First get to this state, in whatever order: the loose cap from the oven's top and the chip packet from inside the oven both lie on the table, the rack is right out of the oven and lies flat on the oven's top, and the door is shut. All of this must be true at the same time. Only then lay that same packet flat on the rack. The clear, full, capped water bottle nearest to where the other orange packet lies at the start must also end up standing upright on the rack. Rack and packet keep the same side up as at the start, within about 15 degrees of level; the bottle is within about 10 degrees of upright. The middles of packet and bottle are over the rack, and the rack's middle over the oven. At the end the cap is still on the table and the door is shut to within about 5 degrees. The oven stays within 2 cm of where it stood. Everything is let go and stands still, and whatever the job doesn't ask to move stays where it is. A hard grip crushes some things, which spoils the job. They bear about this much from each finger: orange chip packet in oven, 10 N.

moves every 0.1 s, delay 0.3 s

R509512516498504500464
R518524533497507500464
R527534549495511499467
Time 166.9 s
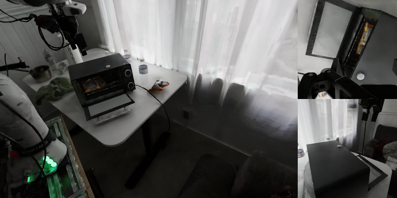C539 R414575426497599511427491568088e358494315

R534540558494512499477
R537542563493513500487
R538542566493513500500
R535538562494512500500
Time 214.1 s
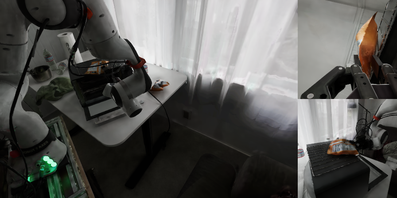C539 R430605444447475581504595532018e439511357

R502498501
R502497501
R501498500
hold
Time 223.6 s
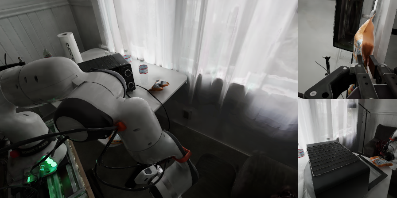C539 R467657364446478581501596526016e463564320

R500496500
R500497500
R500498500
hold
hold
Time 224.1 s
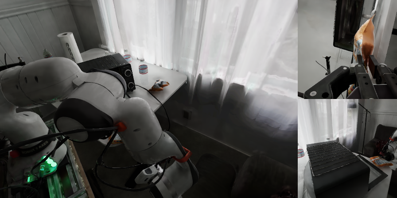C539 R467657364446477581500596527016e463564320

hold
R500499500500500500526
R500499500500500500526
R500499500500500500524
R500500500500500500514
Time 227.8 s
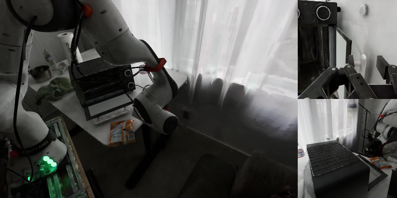C539 R472648404456547576525588460043e443513353

R502501500497505500500
R502501500497505500500
R501500501498504500500
R500499501499503499500
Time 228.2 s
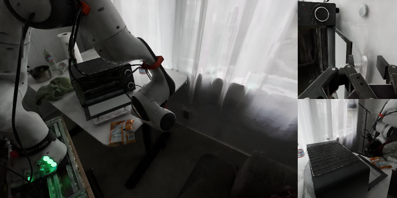C539 R472648404457548576524588458043e441512353

hold
hold
R500500502
R500501502
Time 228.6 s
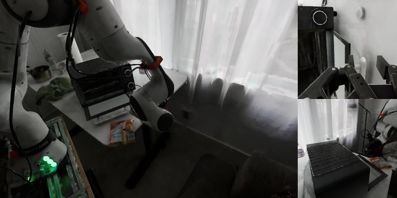C539 R472648404461550577523587456043e440511353

R500501502
hold
hold
hold
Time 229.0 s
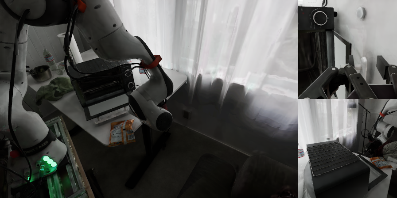C539 R472648404461550577523587456043e440510353

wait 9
R501501499500500500460
R501501499500500500460
R501501499500500500461
R501501499500500500471
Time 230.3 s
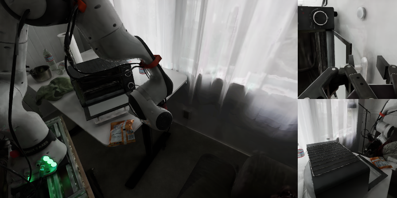C539 R472648405461550577523587456040e440510353

R501501499500500500480
R501501500500500500490
hold
hold
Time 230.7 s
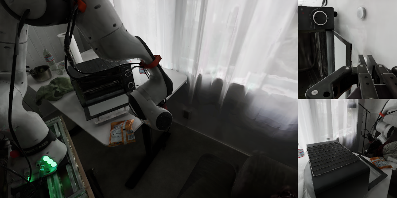C539 R472648404461550577523587456001e440510353

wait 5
R495509509
R490519518
R485522526
R481522530
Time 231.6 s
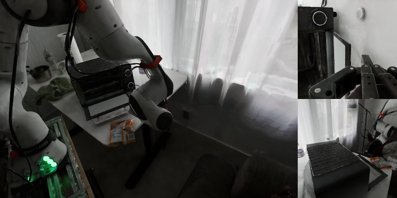C539 R472649405461550577523587456000e440511354

R481515531
R483507530
R488491522
R491478515
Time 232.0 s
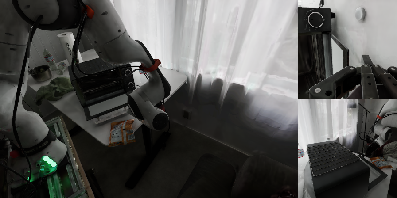C539 R468655412461549578522587456000e442513357

R492466511
R492455510
R487446514
R483441518
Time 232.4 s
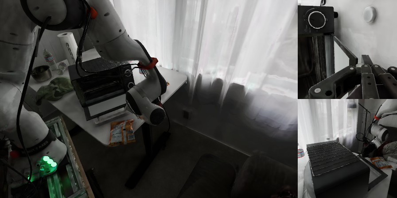C539 R466654418460549577523587457000e440512359

R478441523
R475443525
R472449528
R471453530
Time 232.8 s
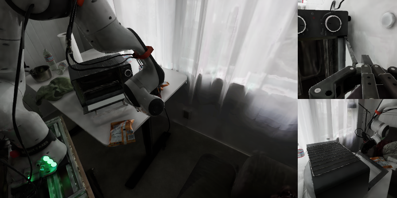C539 R466641423461549578524587457000e433506358

R469459533
R468464534
R474474523
R475480522
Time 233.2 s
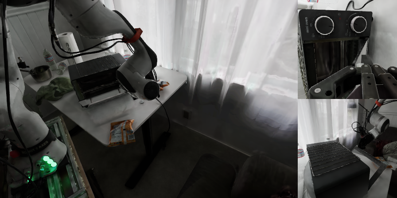C539 R461629432460549578524587457000e424499357

R478484520
R479485520
R483488514
R484490512
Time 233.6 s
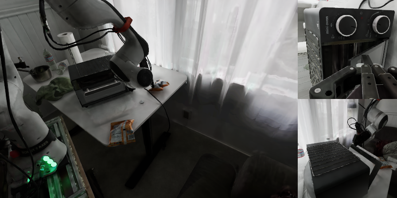C539 R456623441460549578524587457000e418496357

R484491511
R484491513
R483491513
R484491512
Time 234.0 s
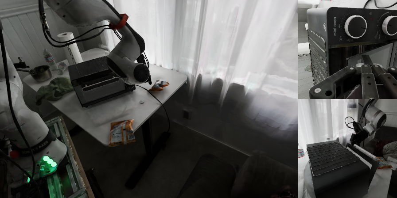C539 R454622445461549578524587457000e416495358

R485491511
R486492510
R488492509
R490493506
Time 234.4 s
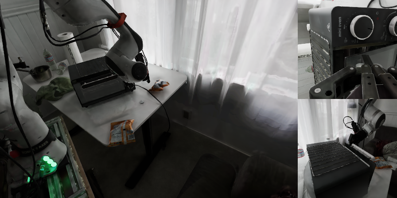C539 R451621449460549578524587457000e415495358

R493493504
R494493502
R495493501
R495493500
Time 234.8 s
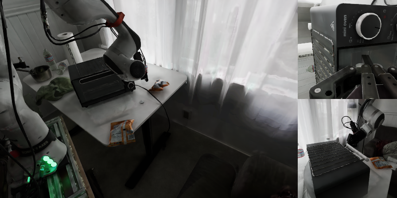C539 R449621451460549577524587457000e414495359

R495493500
R495494500
R495496499
R496498498
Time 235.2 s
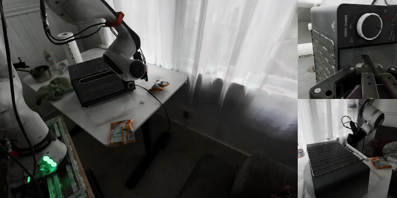C539 R449620451460549577523587457000e414495359

R498500497
R499501498
hold
hold
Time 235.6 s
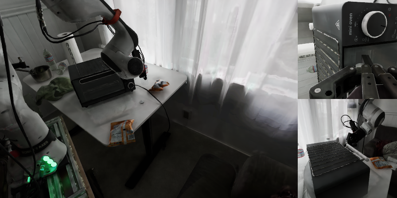C539 R448619451461550577523587456000e412494358

R502501501
R502500501
R502500501
R502500501
R502500501
R502500501
R502500501
R502500501
R502500501
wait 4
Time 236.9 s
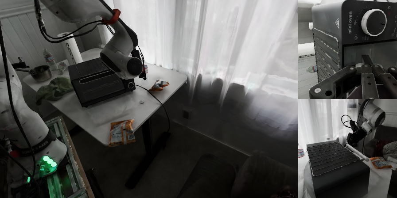C539 R448619451461550577523587456000e412494358

hold
R513498476500499501540
R525495453500499501540
R532495430503498502540
R532494418506497504540
R527498413510495506537
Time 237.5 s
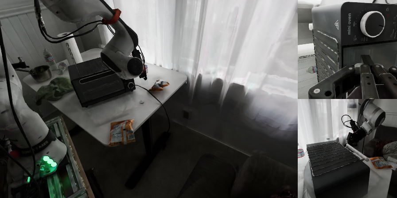C539 R451619448462551577523586455013e413494356

R520503413511493508528
R518509416513492509519
R519513418513492509510
R522514419513491509500
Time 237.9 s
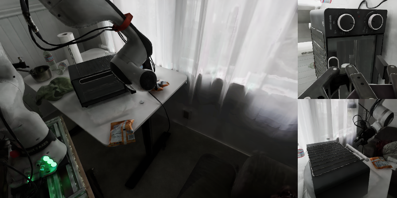C539 R463618422460544580520590461049e419495350

R523515419513491509500
R524515419514490509500
R524515418514490509500
R524515417514490509500
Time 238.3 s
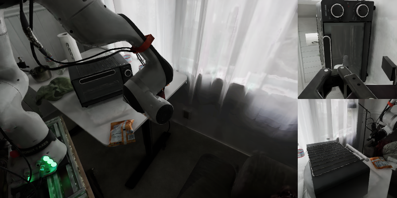C539 R470621397454531583515595472059e432503344

R524516416515490510500
R520525424517490509500
R516534432519490508500
R505553449524489507500
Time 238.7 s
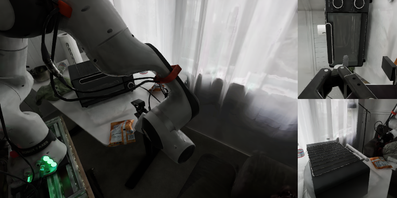C539 R478625373448517584509598485059e447518335

R497568463528488506500
R492573476529488505500
R490573482528489504500
R492557485523491503500
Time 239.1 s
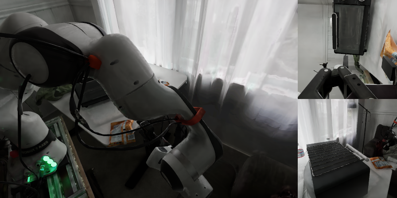C539 R481636356444499583504600504059e458542325

R494542485518492502500
R498522486512493500500
R500508486507494499500
R501499488504495499500
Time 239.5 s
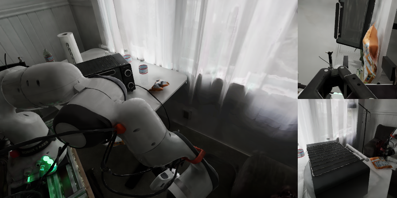C539 R478656354441478577500596527059e462571318

R500495490503495499500
R498494492502496500500
R496495493502496501500
R495497495502497501500
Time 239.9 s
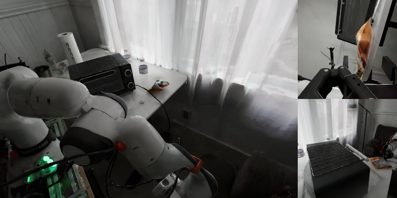C539 R479659352439476575501595531059e461582316

R496499497
R498500498
R499500499
hold
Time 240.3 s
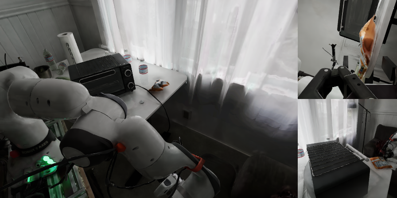C539 R479658351436475573499595532059e461583316

hold
hold
hold
hold
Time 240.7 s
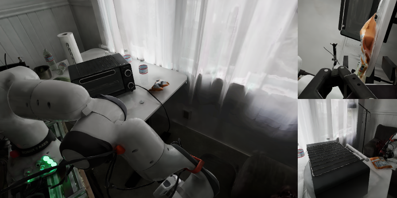C539 R478658351436474572499594533059e461583316

hold
R490500512
R483500520
R477500526
R480501523
R481499522
R483498520497501498500
R484498518497501498500
R485499516497501498500
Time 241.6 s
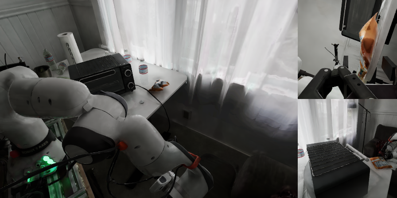C539 R473659356436471571497593536059e462581318

R486500515496501498500
R487500513496501498500
R488500513496501498500
R489500512497501497500
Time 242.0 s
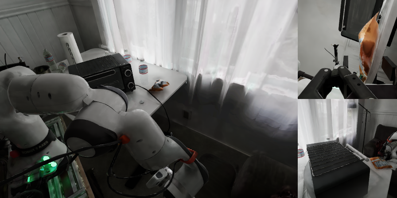C539 R470658360436470571496593536059e463578320

R490501512497501497500
R492501510497501497500
R493501508497501498500
R495501506496501498500
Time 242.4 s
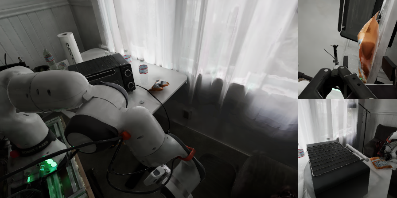C539 R468658362436470571496593536059e463576321

R496502505496501497500
R496502505496501497500
R496502505497501497500
R496500504497501498500
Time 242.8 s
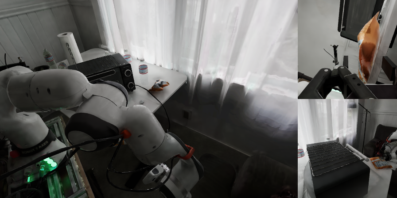C539 R467658363436470571496593536059e463575322

R496500503
R497500501
R498501500
hold
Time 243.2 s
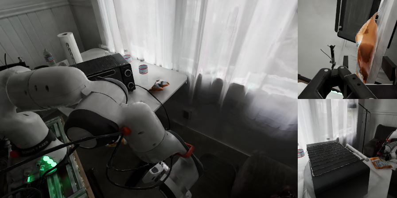C539 R467658364436474572499594533059e464572323

hold
R502502500
R502501501
R502501501
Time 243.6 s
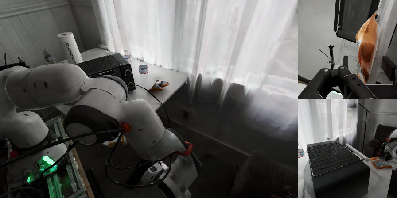C539 R466658364436474573499595532059e464571323

R502501501
R502501501
R502501501
R502501501
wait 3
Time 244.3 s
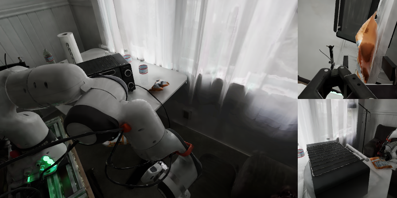C539 R466658364436474573499595532059e464571323

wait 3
R500501499500500501460
R500501499500500501460
R500500499500500501460
R501499499501500501470
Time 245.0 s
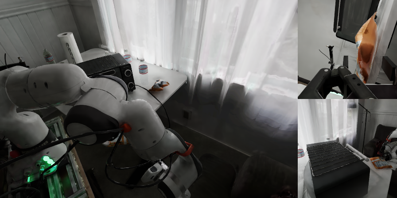C539 R466658364437475573499595532056e464571323

R501498500501500501480
R501498500501500501489
R500497499
R500497499
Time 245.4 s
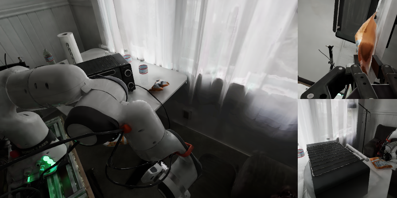C539 R466659364437475573499595532017e464572323

R500497499
R500498500
hold
hold
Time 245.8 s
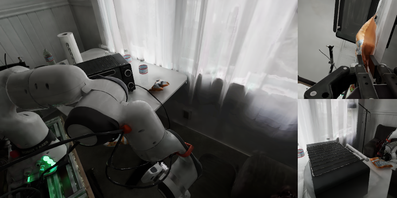C539 R466659364437474573499594533016e464572323

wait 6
R501498500497498505500
R501497500494496511500
R501492500493496513500
R500489500493496513500
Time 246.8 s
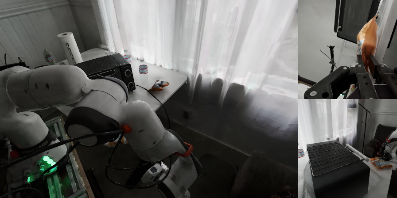C539 R466658364437473573497595532016e464572323

R499484499494497510500
R499479499495497508500
R499483500497498504500
R499486501497498502500
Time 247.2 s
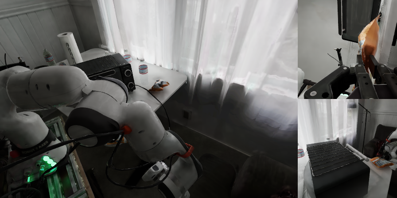C539 R467655364438469572483595527016e464573323

R498490502
R496492502
R496493502
R496493502
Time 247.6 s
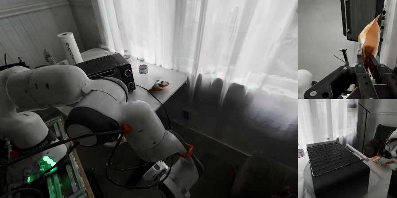C539 R468653364438468571479595525016e464572323

R496494502
R497495502
R498498502
hold
